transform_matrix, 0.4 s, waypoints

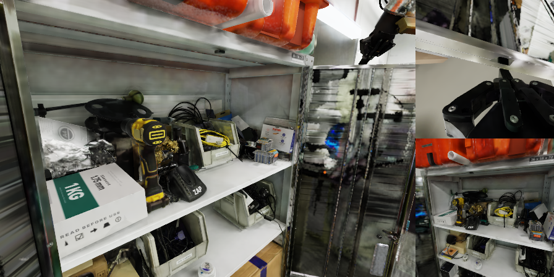R 600 -439 720, 55 -18 -82, 31 95 0, 2. Camera 167 442 603, 86 -46 -21, -47 -88 1
matrix: -0.775 0.314 0.549 0.600 0.256 0.949 -0.183 -0.439 -0.578 -0.001 -0.816 0.720; gripper: 0.002

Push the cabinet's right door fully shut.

matrix: -0.801 0.341 0.493 0.575 0.289 0.940 -0.180 -0.434 -0.525 -0.001 -0.851 0.704
